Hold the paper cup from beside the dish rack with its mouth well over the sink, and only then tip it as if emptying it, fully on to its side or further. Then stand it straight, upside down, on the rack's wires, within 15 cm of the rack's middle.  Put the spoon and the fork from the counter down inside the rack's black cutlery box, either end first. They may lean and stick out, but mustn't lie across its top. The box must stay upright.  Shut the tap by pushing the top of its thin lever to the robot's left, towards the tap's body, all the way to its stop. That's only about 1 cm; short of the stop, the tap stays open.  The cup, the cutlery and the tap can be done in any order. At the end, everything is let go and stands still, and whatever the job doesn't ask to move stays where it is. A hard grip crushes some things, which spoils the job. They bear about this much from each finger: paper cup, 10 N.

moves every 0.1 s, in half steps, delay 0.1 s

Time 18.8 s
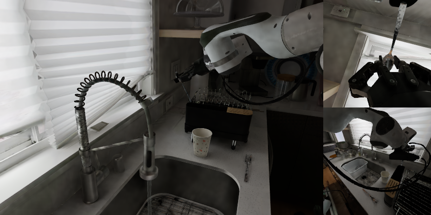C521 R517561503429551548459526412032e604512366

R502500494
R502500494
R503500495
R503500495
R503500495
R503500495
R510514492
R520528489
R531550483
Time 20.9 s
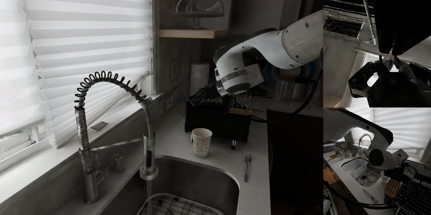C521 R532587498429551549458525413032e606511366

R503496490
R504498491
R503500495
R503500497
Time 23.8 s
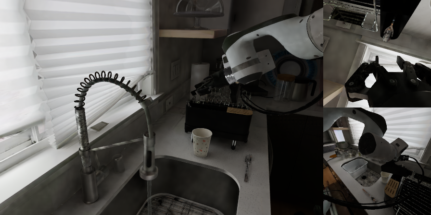C521 R537569489427549548460527412051e617505353

R521488301477524494500
R536506334469536492500
R544510379471536492500
R557514416469542494500
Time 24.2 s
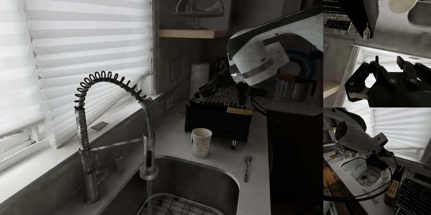C521 R537569465435558549451517414051e627502337

R557516447473540493500
R565522459467548491500
R552516468473540493500
R559522464463550492500
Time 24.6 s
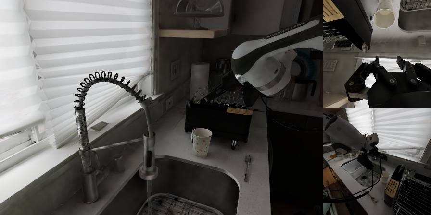C521 R545573458448569550436507423051e628502327

R568526460455560490500
R578532454447570488500
R583534452446576486500
R585532452444578485500
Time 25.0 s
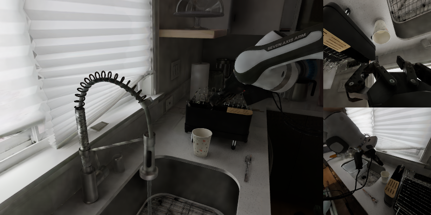C521 R554580452466584542417494444051e623503320

R582526457444578485500
R578524463444578483500
R575522466444578483500
R570524469444578483500
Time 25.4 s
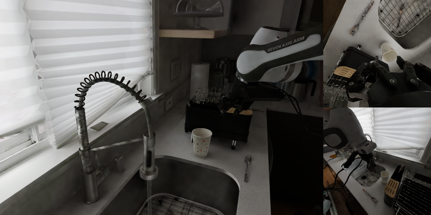C521 R567587443485596523403490480051e618504319

R567530472444578483480
R566536478444576483480
R569560489445574481483
R570580500447572482493
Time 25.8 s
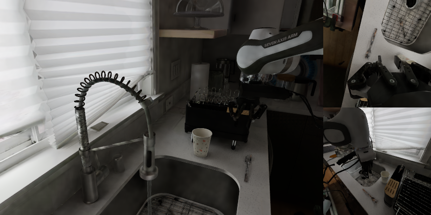C521 R579593436496600496402497518031e617503326

R560606524460554485500
R548624544474536489500
R537632557487522493500
R530636568497514495500
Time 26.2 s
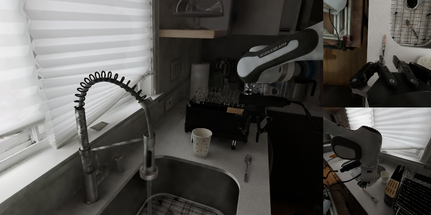C521 R588611437499598478407507537031e618503342

R516596556501510496500
R510556540503506497500
R503518528505506495500
R500496525508506494500
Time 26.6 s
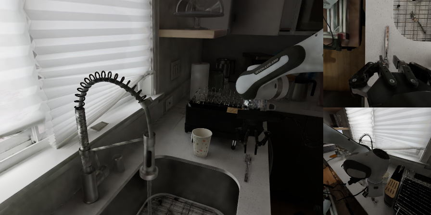C521 R590624441498597475408508538031e620505353

R500488525508506494500
R500488523508506494500
R498490516505504495500
R497494510
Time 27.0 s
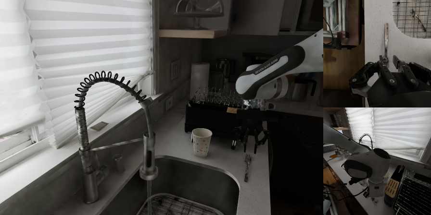C521 R591623443499598478409508540031e620505354

R497498503
hold
hold
hold
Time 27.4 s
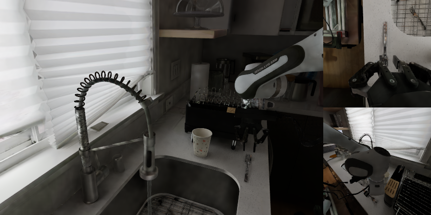C521 R590622444500598479409509541031e620505354

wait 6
R500524494
R499544487
R498560485
R496566482500498500500
R498560485
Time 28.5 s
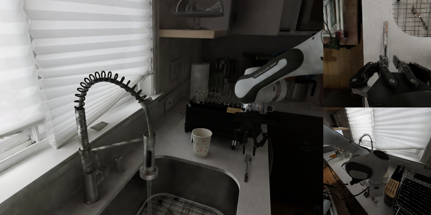C521 R590628442500598479409509540031e620505356

R497550487
R499542489
R501538490
R502526492
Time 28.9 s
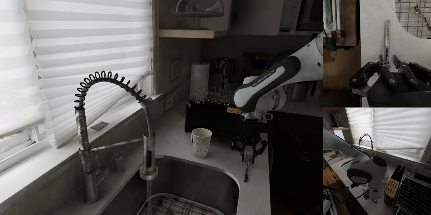C521 R590635441500598478408509539031e620506358

R502518494
R501508498
R501504498
hold
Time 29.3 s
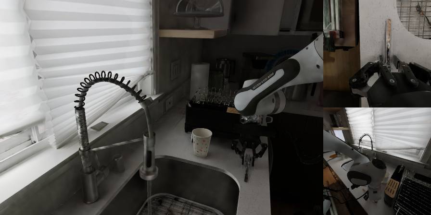C521 R590637440500598478408509539031e620506359

hold
hold
hold
hold
R500500500500500500470
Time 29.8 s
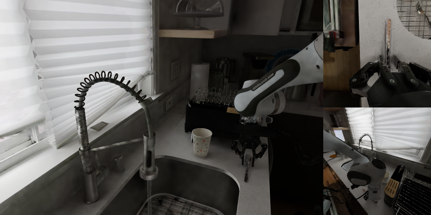C521 R590637440500598479409509540031e620506359

R500500500500500500470
R500498500500500500474
R500498500500500500484
R500498500500500500493
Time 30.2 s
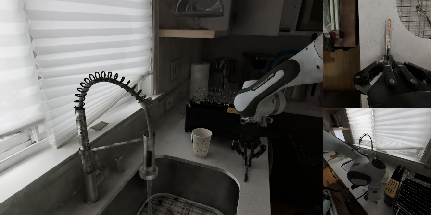C521 R590637440500598479409509540007e620506358

R500498500500500500494
R500498500500500500494
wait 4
R501460498
R499420496
R493380496504496501494
R485352496505490503494
R461344508520470511494
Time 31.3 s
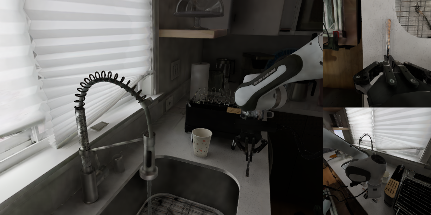C521 R590626442502598481409509540007e620505352

R441348520531452516494
R426362530542436519494
R419376534548428521494
R417386542552424522494
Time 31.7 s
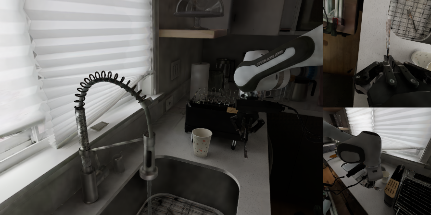C521 R580605447497600501401497515007e618503338

R418396545554422522494
R422400546555422521494
R424402546555422521494
R424402546556422521494
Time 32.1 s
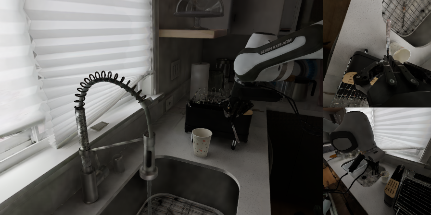C521 R567588455482595525404488475007e620503330

R423402548557422519494
R423402548557422519494
R421402549558422517494
R421404564558424517494
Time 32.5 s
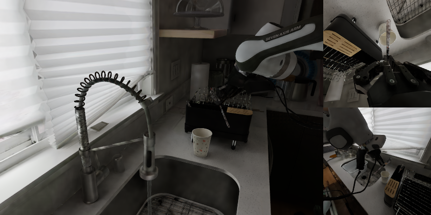C521 R555573462460582540422492438007e623502329

R421402581558424517494
R439434612546440514494
R459468640533456509494
R479504658520474503494
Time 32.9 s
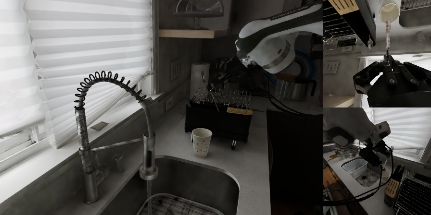C521 R547560472440568543444504417007e625502336

R486524662510484501494
R484524622504488501494
R481514580504490501494
R480504544501492502494
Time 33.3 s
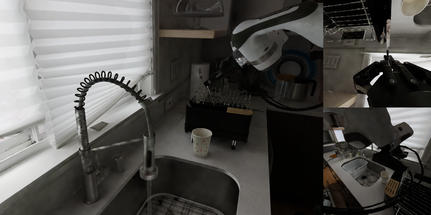C521 R548563489439567543448508415007e621504349

R482496520501492502494
R487494511501492502494
R489496510501494502494
R491500510
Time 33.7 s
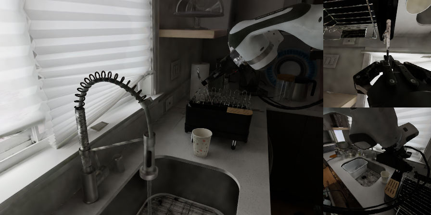C521 R546562491438566543449508414007e619504352

R496504509
R500506508
R503504505
hold
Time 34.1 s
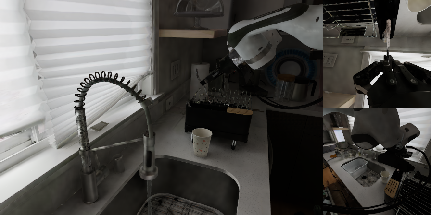C521 R545563492437566542450508414007e619505354

hold
R501498496
R501498496
R499498496
R499498496
R499498496
R499498496
R499498496
R499498496
R506514493
R513528491
R521550489
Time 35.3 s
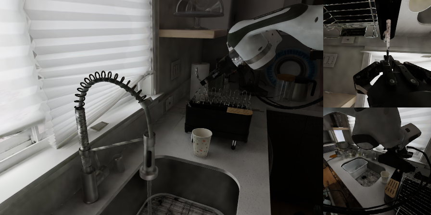C521 R546563492437565542450507414007e619505354

R530568487
R539584485
R545592487
R547594487
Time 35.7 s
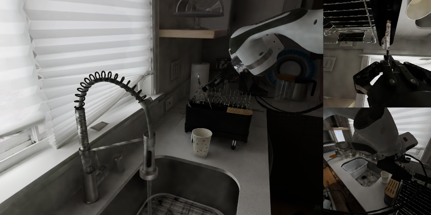C521 R549573490436565540451506413007e619505354

R546594489
R541582492
R536574495
R527550499
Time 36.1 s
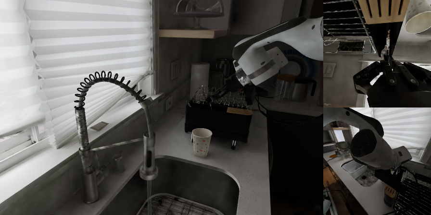C521 R554584488436565540451506413007e619505355

R520532503
R515518504
R513514505
R513512505
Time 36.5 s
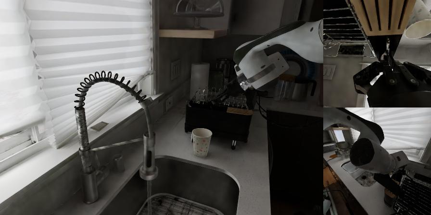C521 R555587488436565540451506413006e619505355

R513512505
R509512504
R506510502
R500506500
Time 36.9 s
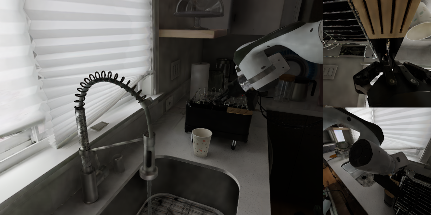C521 R556588488437566542450508414006e619505355

hold
hold
hold
hold
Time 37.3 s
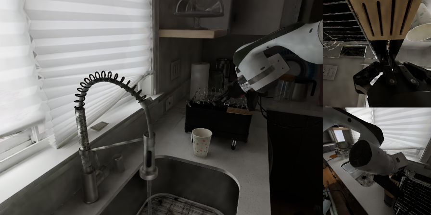C521 R556588488438566542450508414006e619505355

hold
hold
R499500502499500502520
R499500502499500502520
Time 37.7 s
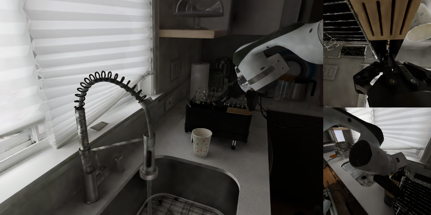C521 R556588488438566542450508414008e619505355

R499500502500498500518
R500500500500498500509
hold
hold
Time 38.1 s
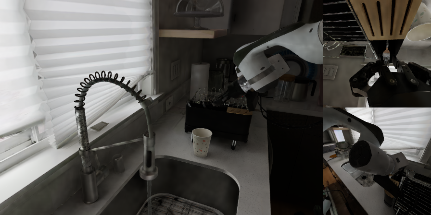C521 R556588488437565542450508414027e619505355

hold
hold
hold
hold
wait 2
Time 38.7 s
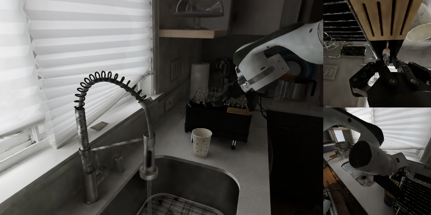C521 R556588488437565542450508414027e619505355

hold
R513464491
R527430482
R537402460498496491500
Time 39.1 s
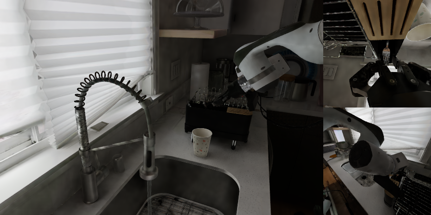C521 R557587488437565542451508413027e620505353

R543382437494494484500
R527402406485482461500
R511432381480472441500
R496462373477466424500
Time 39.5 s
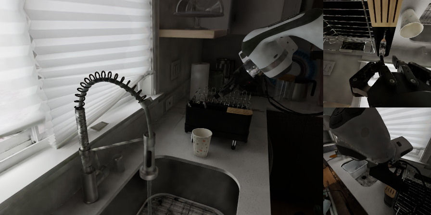C521 R561573479444577532463511408027e623503346

R485480378476464417500
R481490390479464414540
R481494400482464412540
R476504417492460413540
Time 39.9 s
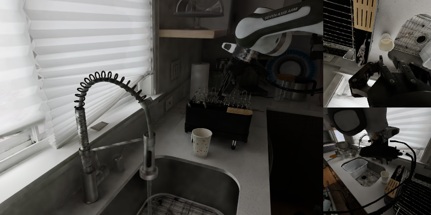C521 R559571458478597512491510401040e623502341

R466512431502456414540
R457526451515450419535
R452536463524446424526
R450548477534440433517
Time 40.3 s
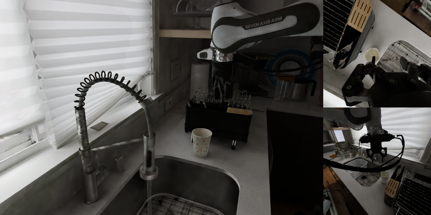C521 R555574447517598514523510403076e618503343

R450554485541438438508
R451562491548434444500
R447568496553428450500
R445572496553426454500
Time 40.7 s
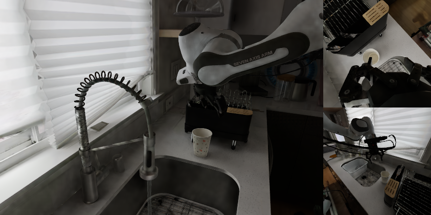C521 R548582446538583541558513420084e614504344

R444576492553424456500
R443578487552424458500
R443582487552422458500
R451598489554426458500
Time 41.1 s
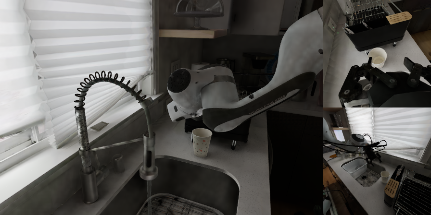C521 R542593447535557574587510451084e611504344

R457614491556430459500
R478630496554448469500
R499636504551464478500
R512636511549478488500
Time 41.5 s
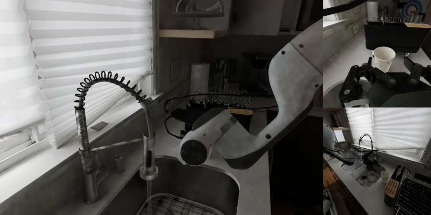C521 R541609449522526594598498478084e603508352

R516634517547486496500
R504598509532490502500
R492564500519490507500
R476528496508492508500
